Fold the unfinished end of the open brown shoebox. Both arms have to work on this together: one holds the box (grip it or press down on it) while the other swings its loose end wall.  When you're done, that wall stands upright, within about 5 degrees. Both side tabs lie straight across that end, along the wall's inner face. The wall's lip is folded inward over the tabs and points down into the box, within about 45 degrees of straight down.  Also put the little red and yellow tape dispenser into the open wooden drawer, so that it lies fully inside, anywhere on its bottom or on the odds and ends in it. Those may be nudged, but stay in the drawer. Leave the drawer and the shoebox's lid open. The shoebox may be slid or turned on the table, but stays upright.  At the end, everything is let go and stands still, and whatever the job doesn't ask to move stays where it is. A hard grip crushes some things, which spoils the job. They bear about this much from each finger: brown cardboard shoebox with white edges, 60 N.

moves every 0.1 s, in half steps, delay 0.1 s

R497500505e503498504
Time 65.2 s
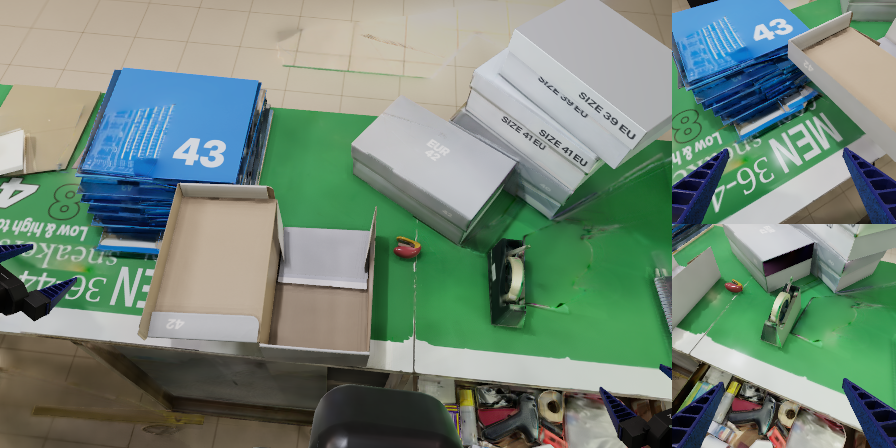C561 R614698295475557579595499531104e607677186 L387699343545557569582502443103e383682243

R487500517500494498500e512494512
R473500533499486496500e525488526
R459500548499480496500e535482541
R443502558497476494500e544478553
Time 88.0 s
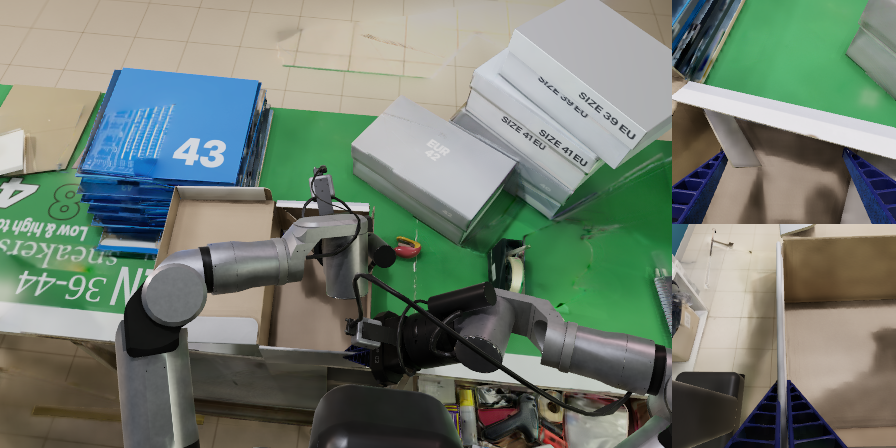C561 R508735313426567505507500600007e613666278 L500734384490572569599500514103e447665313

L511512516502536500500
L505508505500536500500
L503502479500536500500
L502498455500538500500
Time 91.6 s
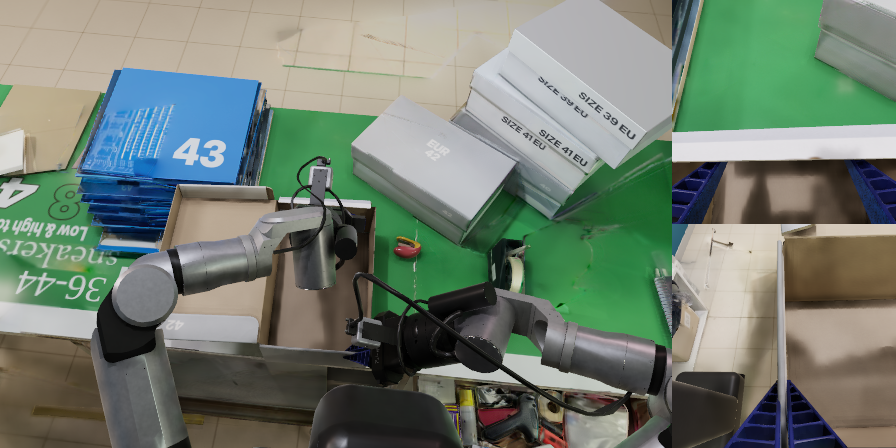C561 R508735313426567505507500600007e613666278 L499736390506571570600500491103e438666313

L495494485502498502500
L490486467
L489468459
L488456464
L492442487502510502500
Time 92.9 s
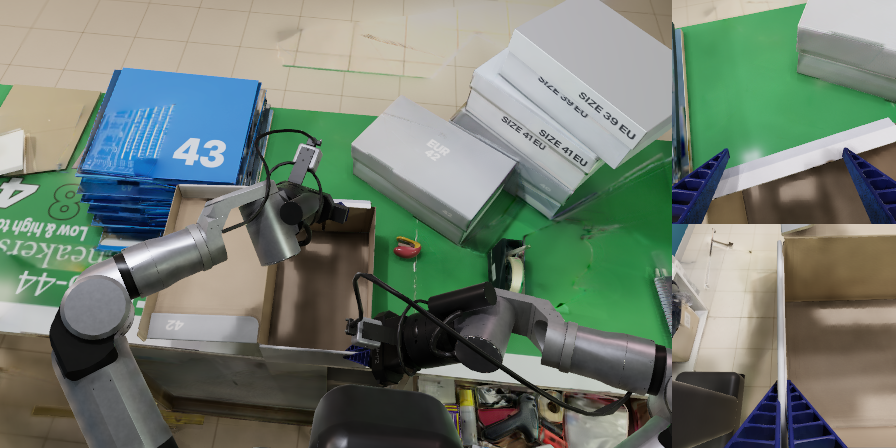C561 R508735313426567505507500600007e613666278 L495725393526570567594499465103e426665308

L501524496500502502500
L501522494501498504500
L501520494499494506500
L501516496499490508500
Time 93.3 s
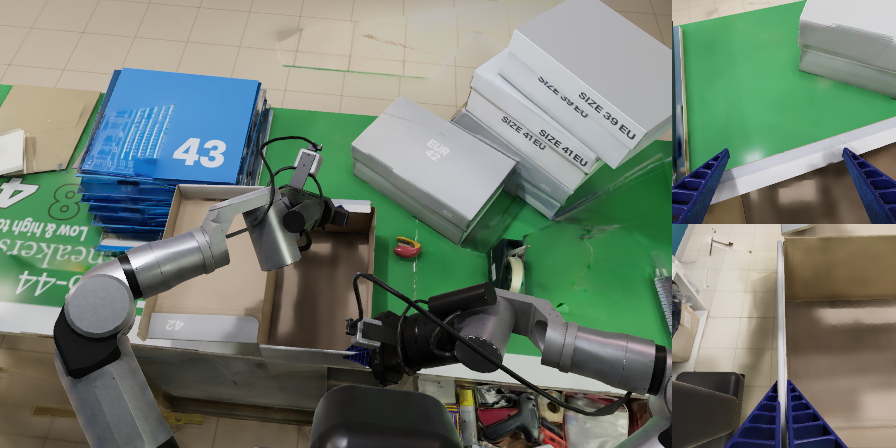C561 R508735313426567505507500600007e613666278 L495729393523570568594501466103e428666309

L502510498501488508500
L502506498501494504500
hold
L499488494501514504500
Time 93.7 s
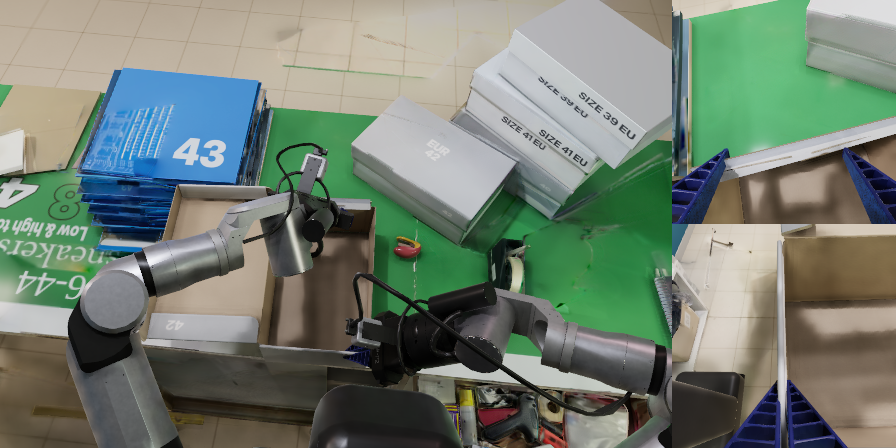C561 R508735313426567505507500600007e613666278 L496731393517570569596505471103e430665310

L498474490499528508500
L502460477500504502500
L508454464501478494500
L515462445501474494500
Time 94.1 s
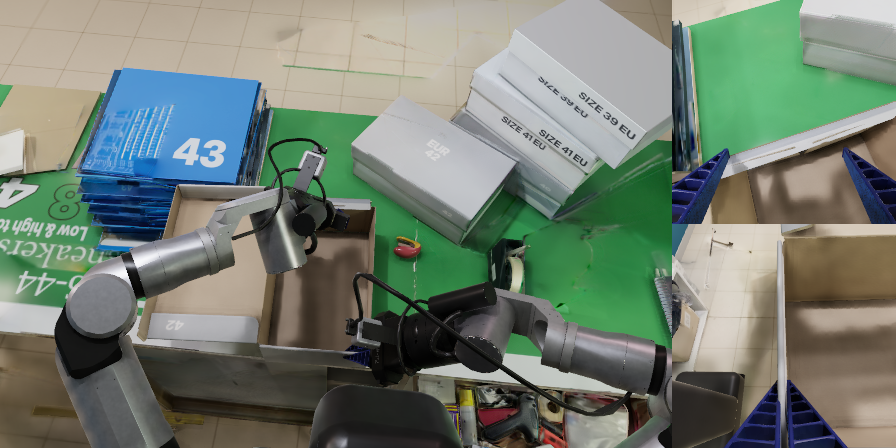C561 R508735313426567505507500600007e613666278 L495726390518571568594507467103e428663308

L510470441501474494500
L511478447501480494500
L509484458497488496500
L508490464496492499500
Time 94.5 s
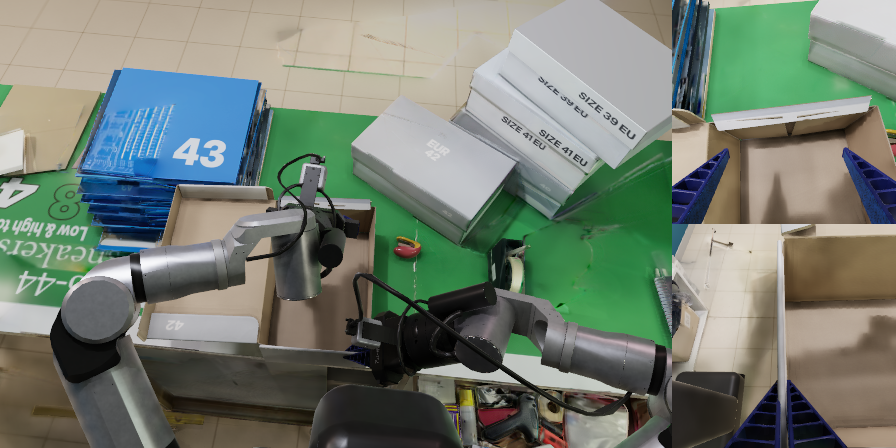C561 R508735313426567505507500600007e613666278 L496720378509571570599502486103e431658307

L507492472496494499500
L508494476496496501500
L505494481498496500500
L507494483498496498500
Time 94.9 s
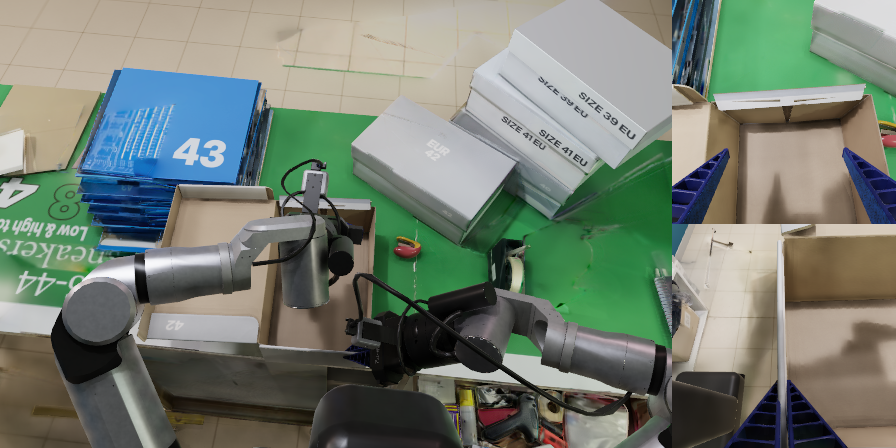C561 R508735313426567505507500600007e613666278 L497719374506572569599501490103e432656306

L506496485
L506494487498498500500
L504496485
L504496487500496498500
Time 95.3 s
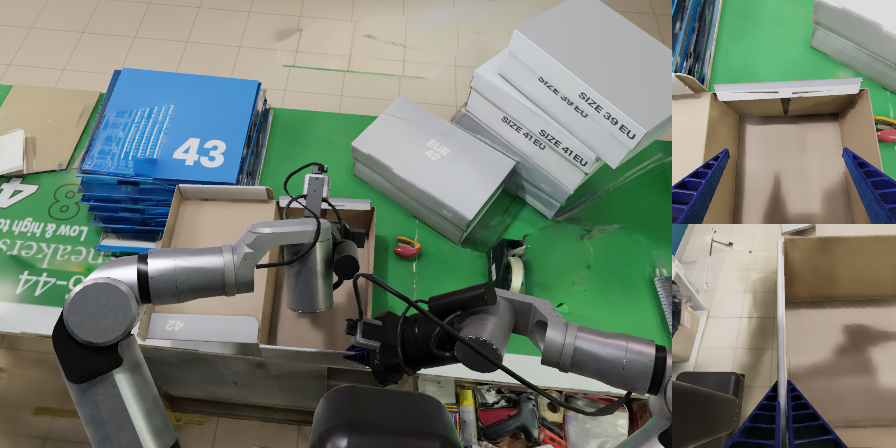C561 R508735313426567505507500600007e613666278 L497718371505573568600501492103e433655306

L502498489
L503498493
L503498495
hold
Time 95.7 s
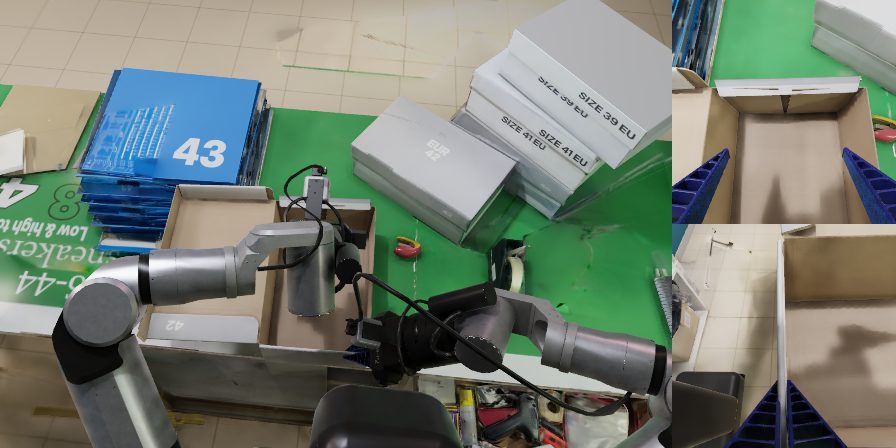C561 R508735313426567505507500600007e613666278 L498718370504573568600500494103e433655306

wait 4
R500500502500500500520
R500500502500500500520
R500498502500500500514
hold
R501498504
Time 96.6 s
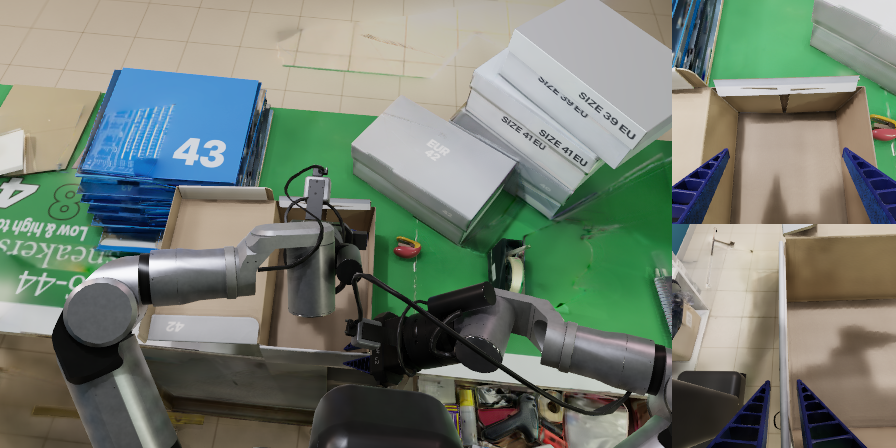C561 R508735313426567505507501600025e613666278 L498718370504573568600500494103e433655306

hold
hold
R508472499500500500518
R516444499500500500518
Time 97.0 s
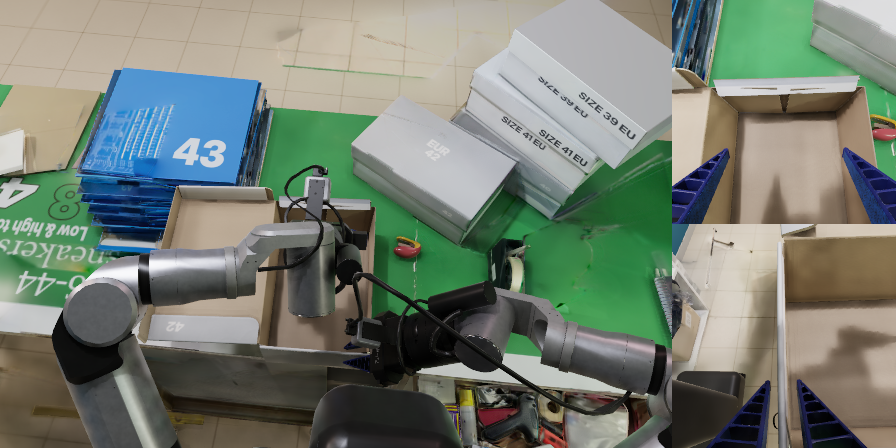C561 R508734312426567504507502600033e614665276 L498718370504573568600500494103e433655306

R541428513502506498523
R563428522501512494515
R549456526503512493511
R528484524501508496505
